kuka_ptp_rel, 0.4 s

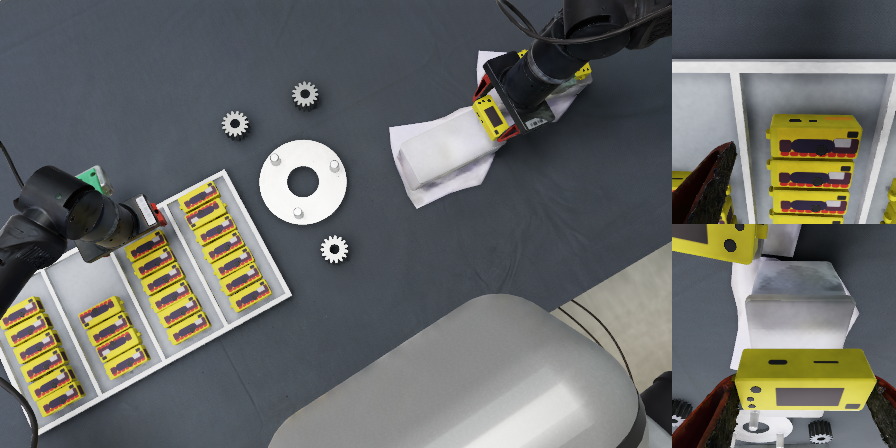R joints 25 107 -57 -5 -67 146, 345 -336 116, 3 26 -96, -99 11 0, 60. L joints -26 154 -94 15 81 -57, 488 183 57, 0 0 -100, -7 -100 0, 86. Camera 217 8 919, 15 -10 -98, -55 -84 0

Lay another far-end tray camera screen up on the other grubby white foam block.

R: PTP_REL {A1 -2.17, A2 0.57, A3 -0.98, A4 -1.50, A5 1.40, A6 -0.28}
R: GRIP(46.9)
L: PTP_REL {A1 1.62, A2 0.71, A3 -1.41, A4 1.38, A5 -0.78, A6 0.88}
L: GRIP(86.8)
